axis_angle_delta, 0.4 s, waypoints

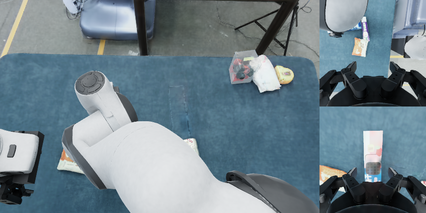R 499 105 85, -1 0 -100, 14 -99 0, 82. L 324 252 308, -4 0 -100, -100 1 4, 85. Camera 242 -42 867, 39 -2 -92, -3 -100 1

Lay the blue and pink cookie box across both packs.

right position: 0.0 0.0 -5.8; rotation: 0.99 -0.11 -0.02 0.1; gripper: 8.2
